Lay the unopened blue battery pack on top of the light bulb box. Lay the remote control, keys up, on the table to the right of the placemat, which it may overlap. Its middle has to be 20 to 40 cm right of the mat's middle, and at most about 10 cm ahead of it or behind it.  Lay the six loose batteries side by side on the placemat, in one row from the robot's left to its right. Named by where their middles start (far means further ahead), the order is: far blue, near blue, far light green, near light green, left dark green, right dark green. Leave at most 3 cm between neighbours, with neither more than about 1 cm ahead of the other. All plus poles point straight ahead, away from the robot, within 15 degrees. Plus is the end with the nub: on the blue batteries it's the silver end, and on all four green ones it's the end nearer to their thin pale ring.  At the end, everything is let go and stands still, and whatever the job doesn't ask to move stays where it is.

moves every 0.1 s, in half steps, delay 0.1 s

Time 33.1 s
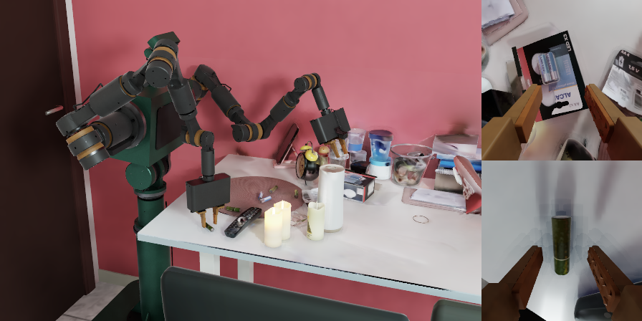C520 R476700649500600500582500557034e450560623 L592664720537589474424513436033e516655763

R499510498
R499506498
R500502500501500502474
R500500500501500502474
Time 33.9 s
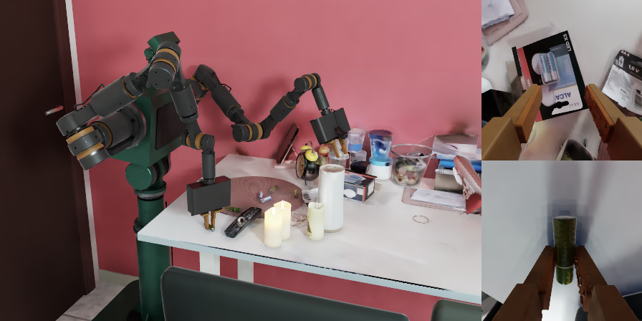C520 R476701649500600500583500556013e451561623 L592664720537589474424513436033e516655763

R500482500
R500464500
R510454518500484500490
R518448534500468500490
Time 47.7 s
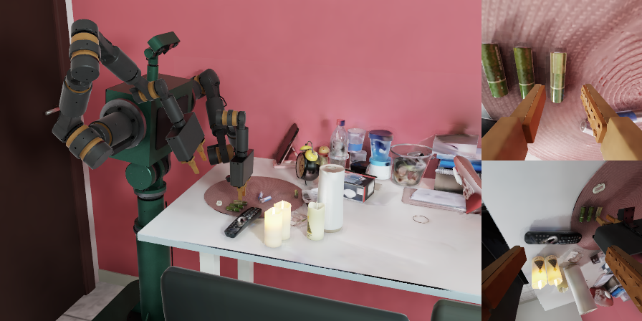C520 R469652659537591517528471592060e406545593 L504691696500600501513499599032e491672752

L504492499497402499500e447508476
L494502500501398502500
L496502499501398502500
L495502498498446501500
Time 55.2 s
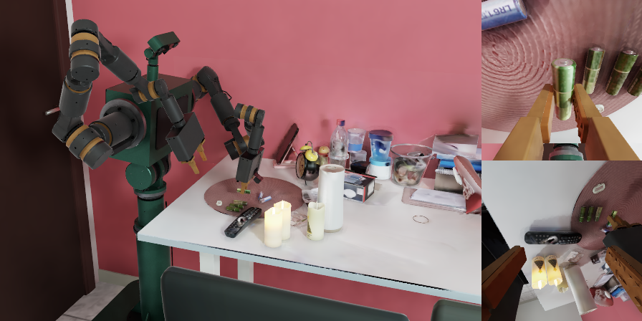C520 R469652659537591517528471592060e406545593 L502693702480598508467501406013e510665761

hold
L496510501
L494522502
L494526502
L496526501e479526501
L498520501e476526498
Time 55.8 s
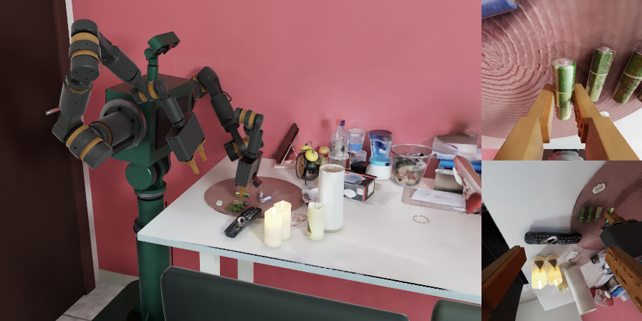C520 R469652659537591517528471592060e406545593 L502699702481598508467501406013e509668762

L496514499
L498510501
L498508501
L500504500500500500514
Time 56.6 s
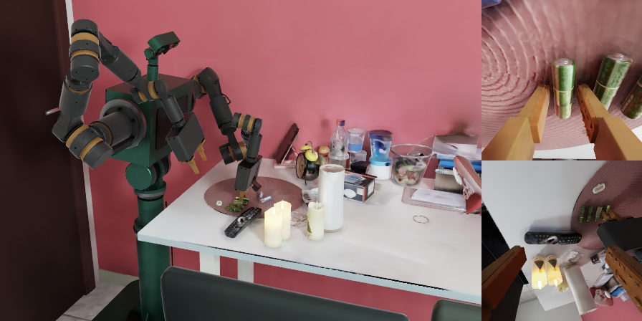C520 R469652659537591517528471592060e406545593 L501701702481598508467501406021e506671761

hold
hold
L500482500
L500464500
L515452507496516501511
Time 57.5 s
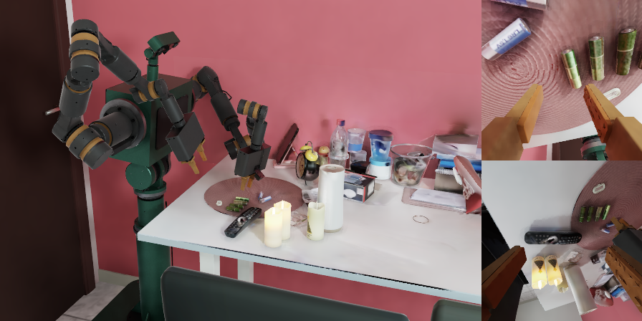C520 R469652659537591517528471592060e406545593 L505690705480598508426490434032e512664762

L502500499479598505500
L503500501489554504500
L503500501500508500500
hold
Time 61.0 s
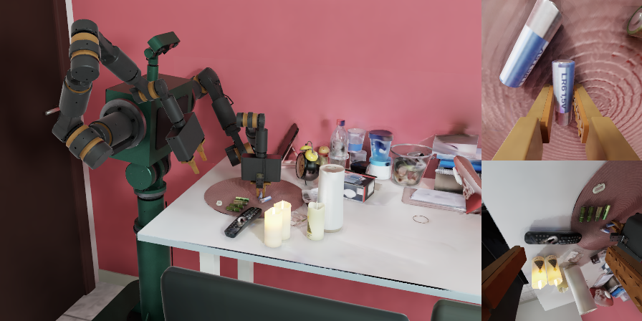C520 R469652659537591517528471592060e406545593 L519701710500600501401500513013e511675770

L501464502
L482452498500516500490
L464446496500532500490
L479468495498566501490e504480488
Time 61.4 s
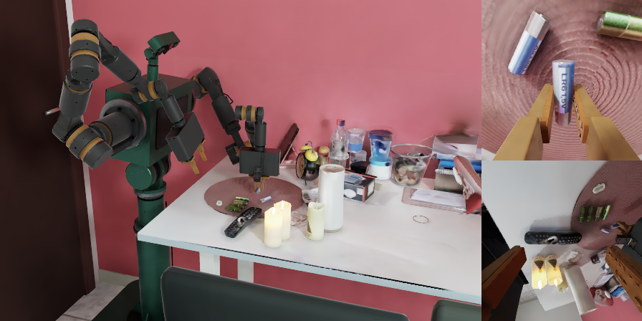C520 R469652659537591517528471592060e406545593 L514692710500600502406499534013e513671769

L497492497498596501490e520484508
L502500499500602500490
L503498501499602498490
L505498502499554498490
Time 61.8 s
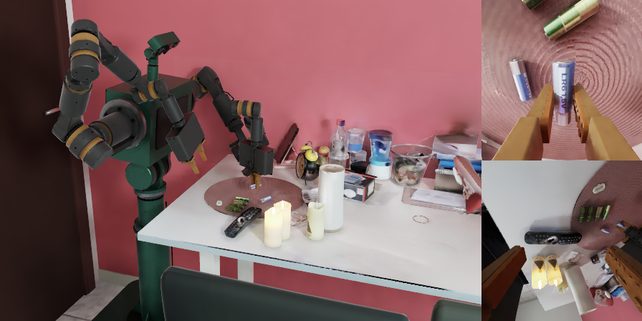C520 R469652659537591517528471592060e406545593 L514691710500600501452499588013e516667769

L505500502501508497490e497502497
Le492506494
hold
hold
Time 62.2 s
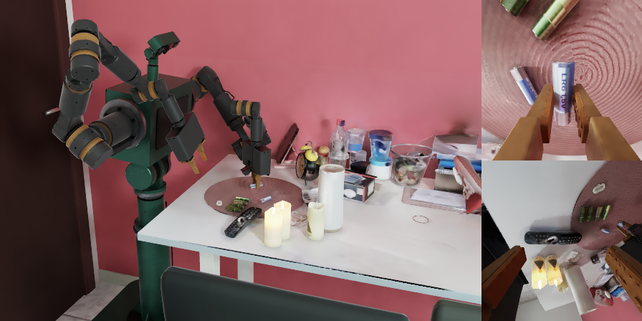C520 R469652659537591517528471592060e406545593 L514691710501600501454499589013e517666770

hold
L497500499500504500490e497502499
L493502498500514500490e497502499
L489502500500526500490e495504498
L485504499501536502490e492508496
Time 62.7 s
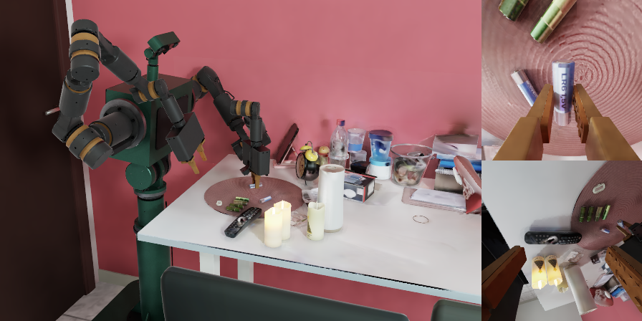C520 R469652659537591517528471592060e406545593 L513691710501600501464499593013e517667770

L480506498501544502490e490508497
L478506499500550500490e490510497
L478506497498552501490e490510495
L478506497498550501490e490510495
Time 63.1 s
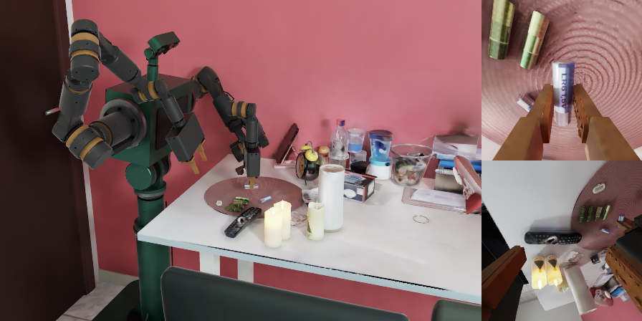C520 R469652659537591517528471592060e406545593 L508693709500600500505500600013e515669769

L480506498500546500490e490508495
L482504498500540500490e492506494
L487502498500530500490e492506496
L492502501500516500490e495504498
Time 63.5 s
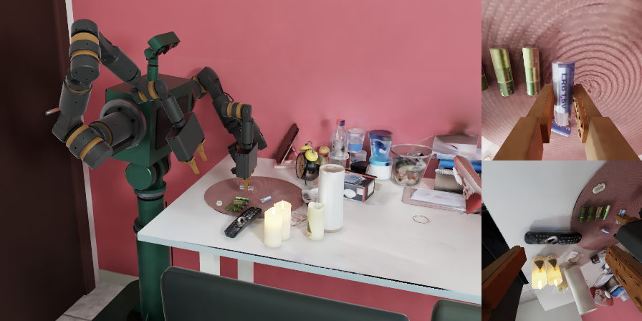C520 R469652659537591517528471592060e406545593 L505693709500600500530500595013e513670768

L496500499e498502501
hold
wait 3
L501512497
L501524497
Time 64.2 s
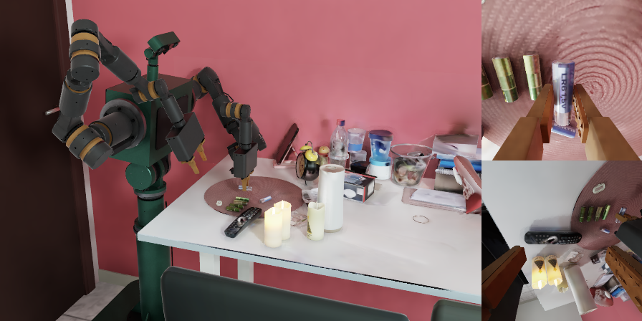C520 R469652659537591517528471592060e406545593 L504694709500600500533500595013e512671768

L502526499
L502526499501502502490e469532496
L500520500e463534492
L493516498
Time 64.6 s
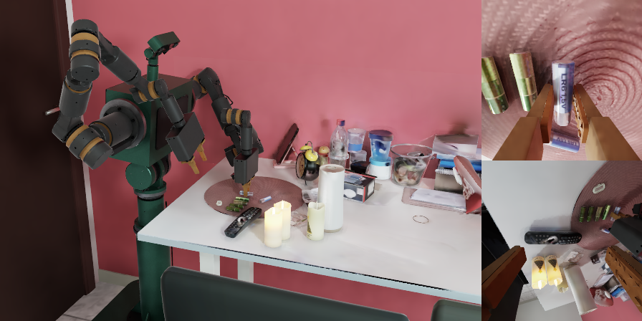C520 R469652659537591517528471592060e406545593 L504700709500600501534500594013e509676768

L498510501
L501508502e479516495
L500504500500500500514e478514493
L496502499500500500508
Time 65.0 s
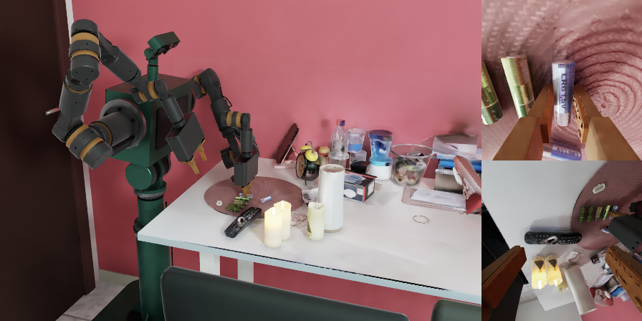C520 R469652659537591517528471592060e406545593 L505701709500600500534500594018e506678768

hold
hold
hold
hold
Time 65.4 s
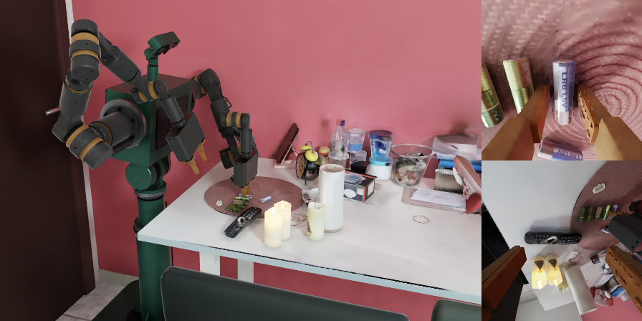C520 R469652659537591517528471592060e406545593 L505701709500600500534500594021e505678767

hold
L500482500
L500464500
L516452490498484501511
L532446482498468501511e487468462
L519468489500434500500e463492462
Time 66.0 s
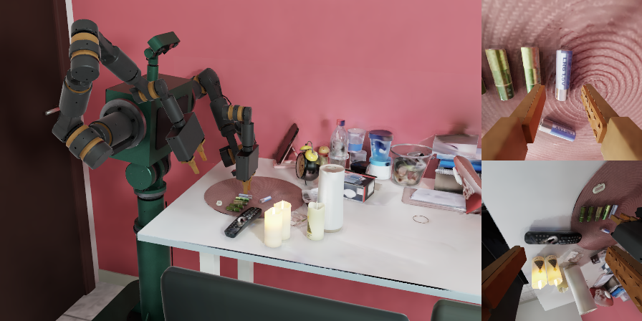C520 R469652659537591517528471592060e406545593 L509691707500600500513500599032e503675762

L501492496500404500500
L496500499501446502500
L495500498499492503500
hold
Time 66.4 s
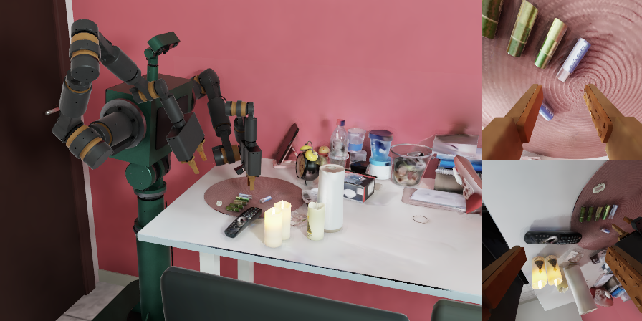C520 R469652659537591517528471592060e406545593 L509690707500600501479500598032e499674758

hold
L504502499501496497500e504496501
L512502492504484494500e513486500
L521502486507472491500e522474496
L530502483509462488500e528464496
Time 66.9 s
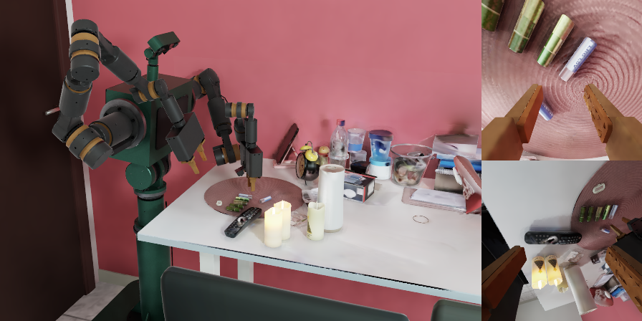C520 R469652659537591517528471592060e406545593 L511691705503600504467498595032e501672758

L539502484509456484500e533458497
L542500487509454482500e533456497
L542500492507458483500e528458496
L536500494505466485500e523466498
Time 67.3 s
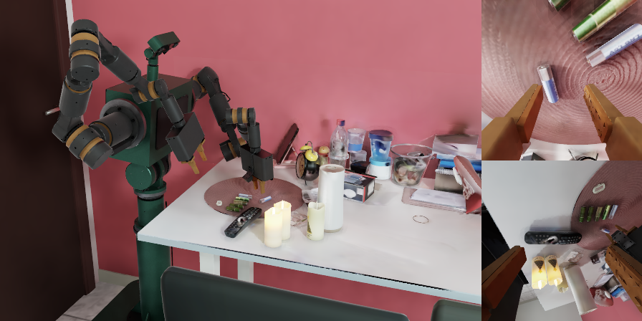C520 R469652659537591517528471592060e406545593 L519692702512598512437498578032e507664758

L525500498504478492500e512478498
L511498500501492497500e504492501
hold
hold
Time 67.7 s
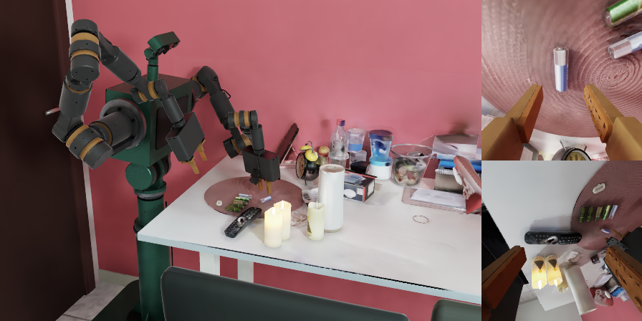C520 R469652659537591517528471592060e406545593 L522692702515598516430499571032e509661757

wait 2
L500510500
L503520501
L504522501
L503524501e480526498
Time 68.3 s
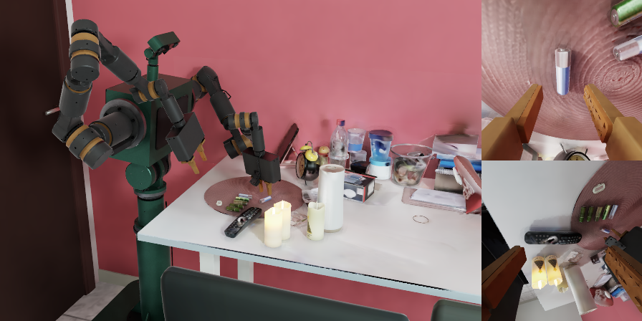C520 R469652659537591517528471592060e406545593 L523694701515598515430500571032e508663758

L501524502e473530497
L496524499
L498518501
L500514500
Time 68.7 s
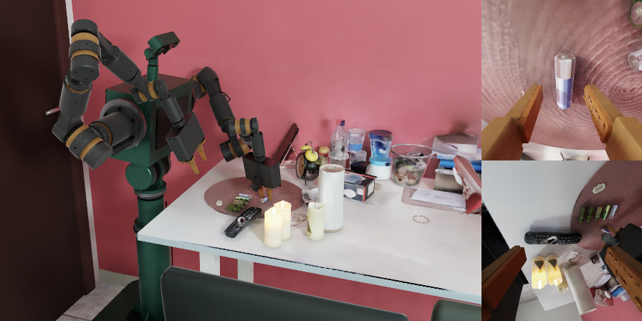C520 R469652659537591517528471592060e406545593 L523699702515598515429500571032e505667758

L500510500e481516494
L500508500e476518492
L495506498498500501476
L497502499500500500476
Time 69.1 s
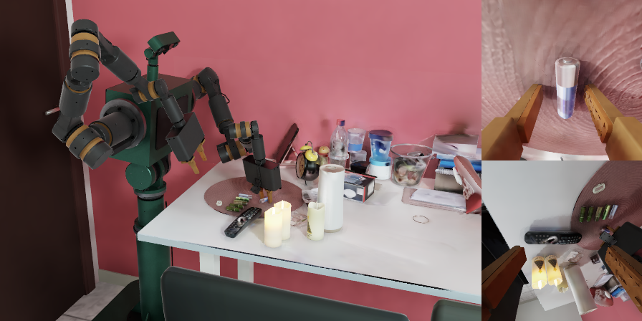C520 R469652659537591517528471592060e406545593 L523701702515598515430500571023e503669758

L500500500500500500485
L500500500500500500495
L500500500500500500495
L500500500500500500495
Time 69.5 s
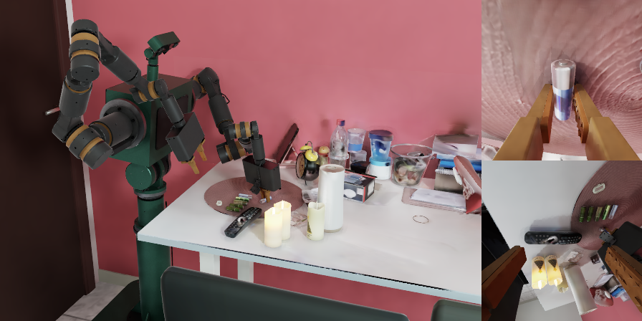C520 R469652659537591517528471592060e406545593 L523701702515598515430500571013e503669757

L500482500
L500464500
L487452511497484497490
L474446524494468496490
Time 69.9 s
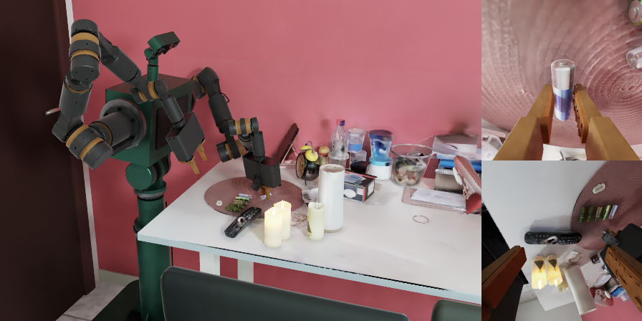C520 R469652659537591517528471592060e406545593 L522694703516597516426501567013e501668756

L482468510488436491490
L494496500485406486490e446516474
L496502499485400486490e445514475
L493502498485400486490
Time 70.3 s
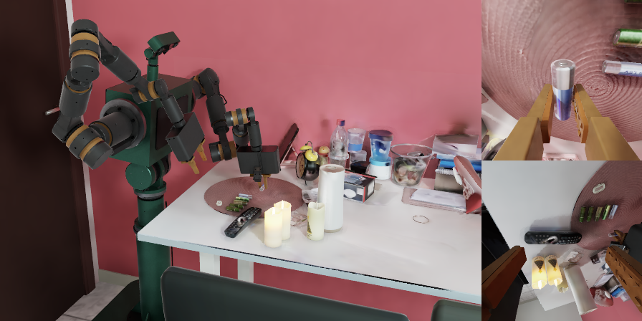C520 R469652659537591517528471592060e406545593 L520690705516598515401515508013e493669751

L495502498485402486490
L495502498485402486490
L496502499492446494490
L497502499498492501490
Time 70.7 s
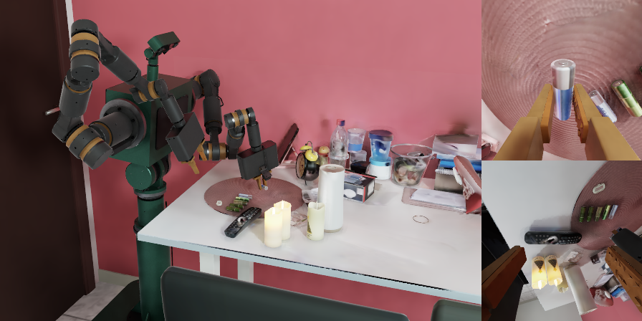C520 R469652659537591517528471592060e406545593 L520690705515598516419522446013e485670748

hold
hold
Le503500501
L499502498498496501490e506502504
L499504496494492502490e513504508
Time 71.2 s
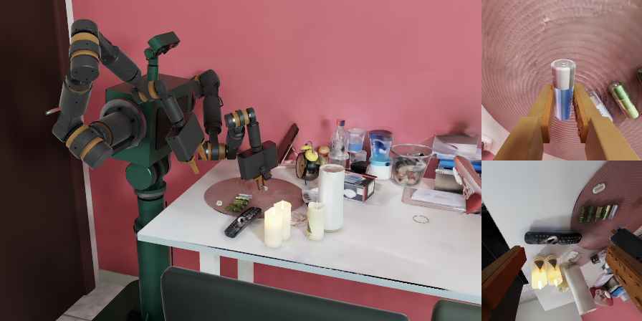C520 R469652659537591517528471592060e406545593 L519691705514598516419520445013e486670748

L499508496493490505490e519506512
L499508496491486505490e525506517
L497508499491482505490e530506519
L497508499491480505490e535506521
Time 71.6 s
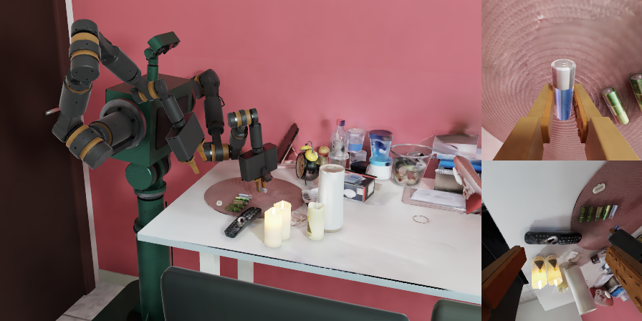C520 R469652659537591517528471592060e406545593 L518693704508599510426513434013e491672752

L496506499492478507490e538504525
L491506505493478509490e542504528
L488504508494478508490e543504531
L488504513495476510490e543500531
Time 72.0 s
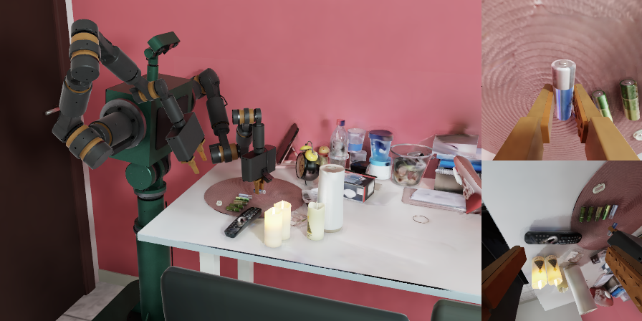C520 R469652659537591517528471592060e406545593 L516694705500600505437504422013e499673758

L484502516498476511490e543500531
L482500521500476513490e541496532
L483498523502476512490e541496532
L481498526504478511490e539494531
